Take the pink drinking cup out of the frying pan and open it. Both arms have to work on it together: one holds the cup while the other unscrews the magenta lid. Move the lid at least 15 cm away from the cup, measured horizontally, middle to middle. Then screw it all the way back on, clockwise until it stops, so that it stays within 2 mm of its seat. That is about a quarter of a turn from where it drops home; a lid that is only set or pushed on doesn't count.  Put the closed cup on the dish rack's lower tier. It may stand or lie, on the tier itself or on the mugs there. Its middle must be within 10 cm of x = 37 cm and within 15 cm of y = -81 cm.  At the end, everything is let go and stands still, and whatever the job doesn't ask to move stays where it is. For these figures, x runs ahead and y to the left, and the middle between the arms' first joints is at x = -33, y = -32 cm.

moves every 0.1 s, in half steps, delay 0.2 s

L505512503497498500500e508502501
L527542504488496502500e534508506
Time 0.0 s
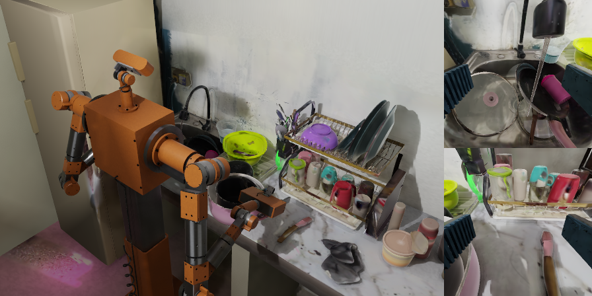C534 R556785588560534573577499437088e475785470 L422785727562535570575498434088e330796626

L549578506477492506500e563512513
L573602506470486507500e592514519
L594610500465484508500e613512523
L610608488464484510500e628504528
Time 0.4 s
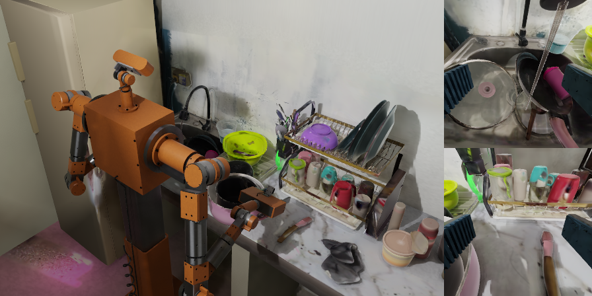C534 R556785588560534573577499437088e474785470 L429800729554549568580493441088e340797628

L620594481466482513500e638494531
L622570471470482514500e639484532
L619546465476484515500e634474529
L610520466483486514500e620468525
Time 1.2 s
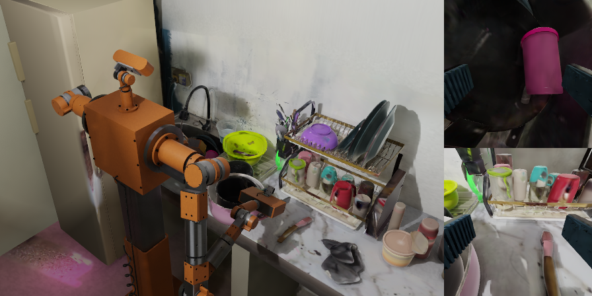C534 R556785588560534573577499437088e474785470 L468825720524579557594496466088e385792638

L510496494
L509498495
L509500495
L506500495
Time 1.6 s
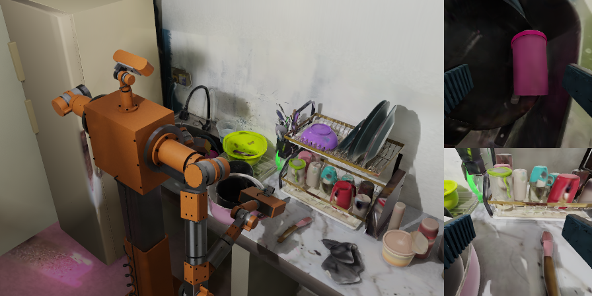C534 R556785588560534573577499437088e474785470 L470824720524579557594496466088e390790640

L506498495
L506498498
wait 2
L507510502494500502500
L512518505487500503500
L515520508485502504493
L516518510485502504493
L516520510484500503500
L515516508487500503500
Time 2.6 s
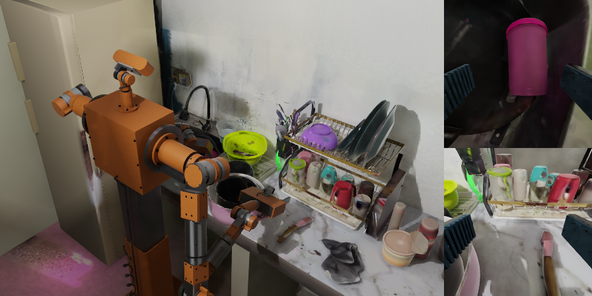C534 R556785588560534573577499437088e474785470 L473829720522585548594495466083e393787643

L514516507487502503500
L515518508487502503500
L513520510485502504500
L512520508487502503500e516480538
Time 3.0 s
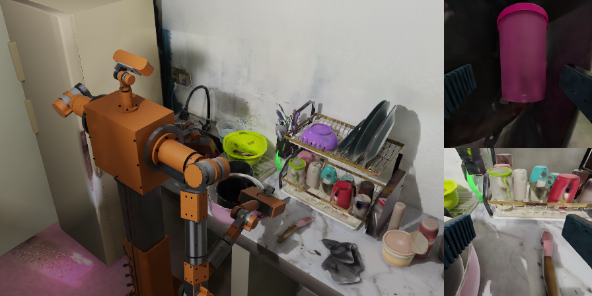C534 R556785588560534573577499437088e474785470 L476834721520591537594493466082e399783650

L509512508491500502500
L505514506493500504495
L507516505493500504495
L505516506494500502500
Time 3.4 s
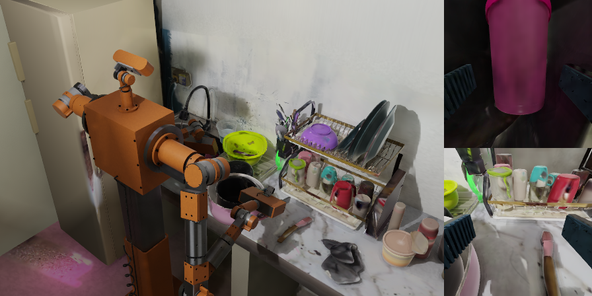C534 R556785588560534573577499437088e474785470 L478838722518594530594493466080e402780655

L504512505494502502500
L503512503494502502500
L505510503494500502500
L504510502
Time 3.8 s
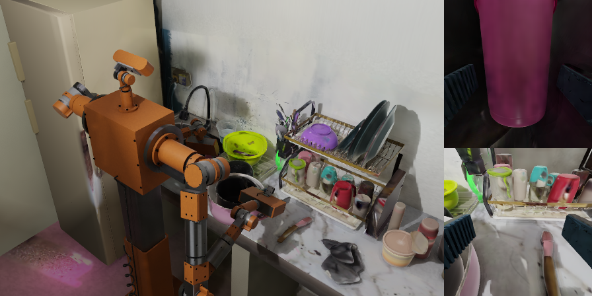C534 R556785588560534573577499437088e474785470 L479841723517595526594493466078e403778657

L503508503496500501500
L503508503
L503506503497502500500
L503506500496500501500
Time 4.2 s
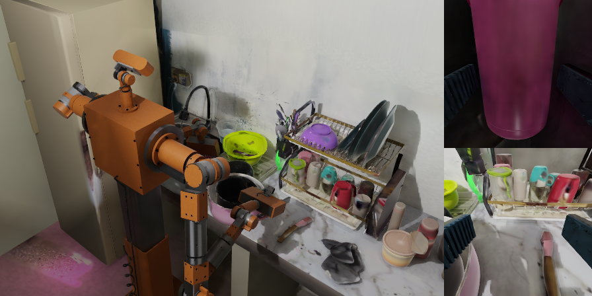C534 R556785588560534573577499437088e474785470 L479843723516596522594492466078e405776660

L501506502
L503506503498500501500
L503508500497502503500
L503506500
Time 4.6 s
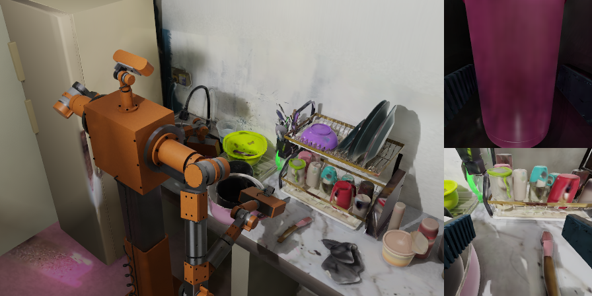C534 R556785588560534573577499437088e474785470 L479844724515597521594493466078e406775661

L503506503497500500500
L501506502
L501506502496500501500
L501508502
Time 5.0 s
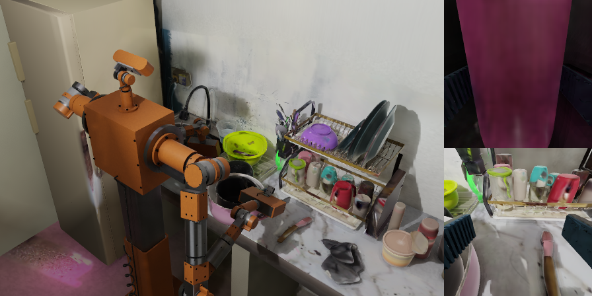C534 R556785588560534573577499437088e474785470 L480846724515597519594493466078e407774663

L501506502
L501502502498500501500
hold
hold
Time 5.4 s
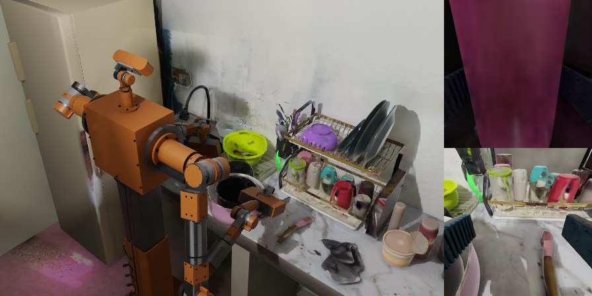C534 R556785588560534573577499437088e474785470 L480846725514598517593493464077e408772664

hold
hold
L502502499500498500460
L502502499500498500460
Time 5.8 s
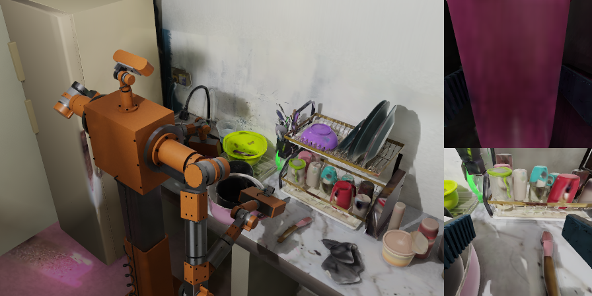C534 R556785588560534573577499437088e474785470 L480846725514598517593493465077e408772665

L499502498500500500460
L499502498500500500460
L499500498500500500460
hold
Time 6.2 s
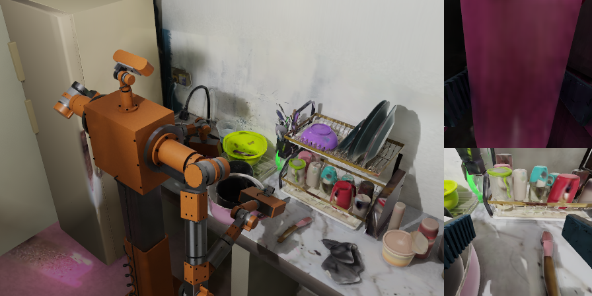C534 R556785588560534573577499437088e474785470 L481846725515597517594492466068e408772665

hold
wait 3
L499490498
L496478495
L498472494502502499490
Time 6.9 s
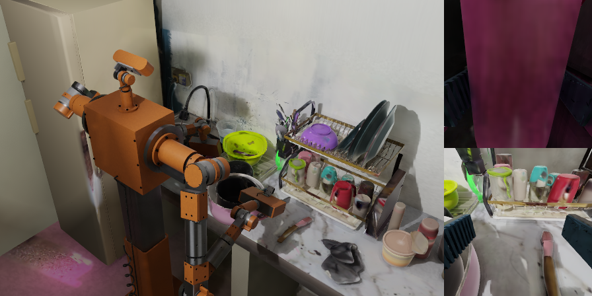C534 R556785588560534573577499437088e474785470 L480845724514598517594493466068e408772664

L499474496
L495476494509504498490
L495474494515506496490
L494476490516506494490
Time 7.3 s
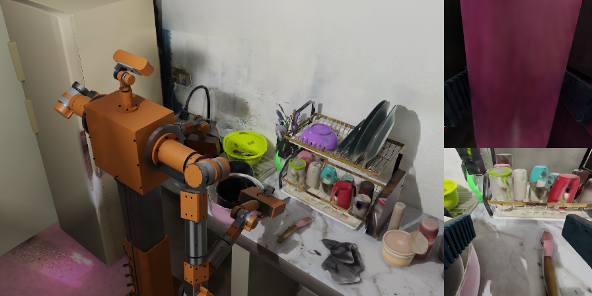C534 R556785588560534573577499437088e474785470 L479839724515597521593493463068e405776661

L494480492512506495490
L494482492515508496490
L492476494519508495490
L489476491519508495490
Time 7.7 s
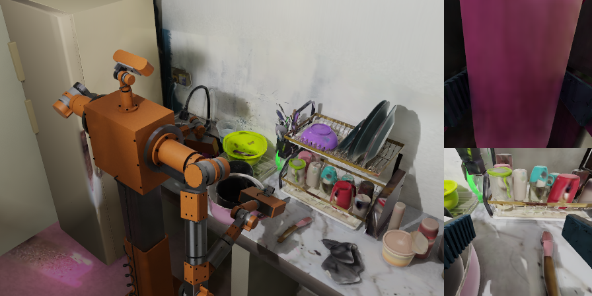C534 R556785588560534573577499437088e474785470 L478835722519594529591495458068e401781655

L491476492519508495490
L491476492516508494490
L489476491516508494490
L492480494515506496490
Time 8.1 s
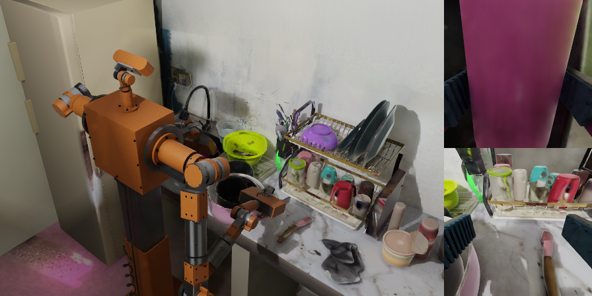C534 R556785588560534573577499437088e474785470 L476830721525588540587497452068e394786650

L494480492510506497490
L492476491510506497490
L491474492512504495490
L492472494510504494490
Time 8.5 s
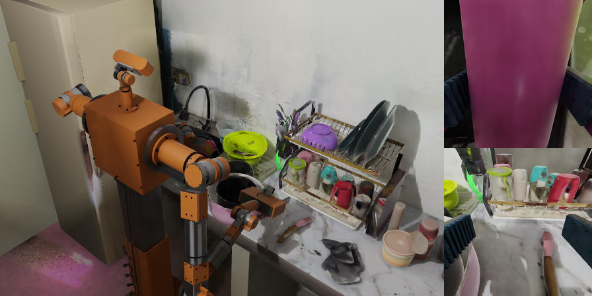C534 R556785588560534573577499437088e474785470 L474825719529583547585500447068e388789647

L492474494510504494490
L495480494507504496490
L494482492506502498490
L494476492507502496490
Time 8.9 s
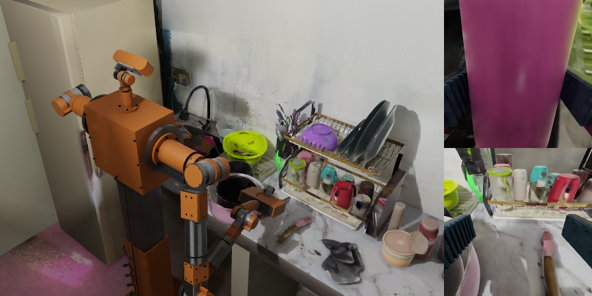C534 R556785588560534573577499437088e474785470 L472820718534578552583501444068e384792644

L494474492506502495490
L494474492505502496490
L494472492506502498490
L494472492507504496490
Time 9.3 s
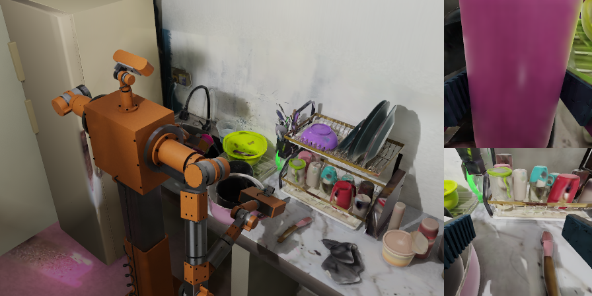C534 R556785588560534573577499437088e474785470 L471814716537574556582502443068e381793643

L494474492506504495490
L492474494505502496490
L492472494505502496490
L494472492506502495490
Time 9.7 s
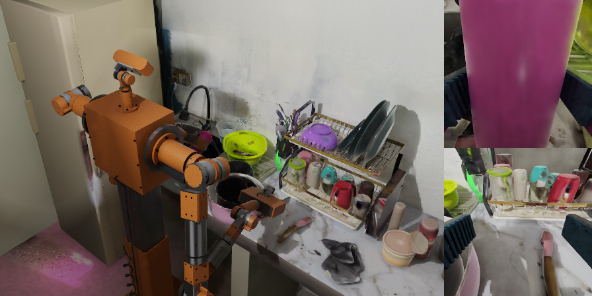C534 R556785588560534573577499437088e474785470 L469808715540571558581503441068e378794642

L494476492506502495490
L496488495
hold
hold
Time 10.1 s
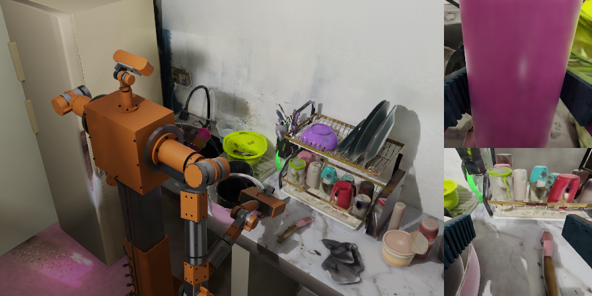C534 R556785588560534573577499437088e474785470 L468805714542568560580503440068e377795641

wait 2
L504498499e502500499
L512496495503504497490e497502497
L522492492506510492490e488504495
L532490486508514488490e479506491
L540486479511518485490e474508488
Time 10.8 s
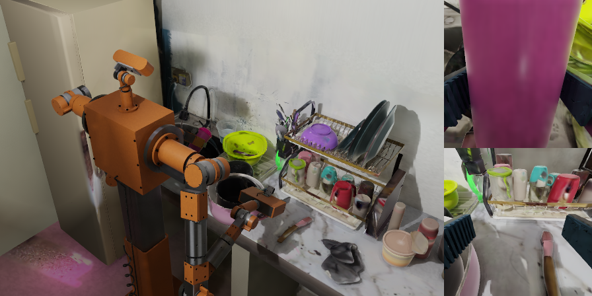C534 R556785588560534573577499437088e474785470 L471804713546565560578502437068e375795640

L545480470513522481490e469508484
L548474460516526479490e463510481
L547470450516528476490e459510479
L545466439515528474490e459508479
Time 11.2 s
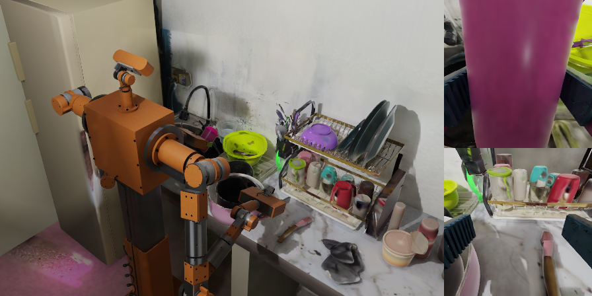C534 R556785588560534573577499437088e474785470 L483797706567549556564499424067e368797637

L540460430517528473490e459508479
L534454422515528472490e456506479
L527450417515528472490e456506479
L518448412515528472490e458504478
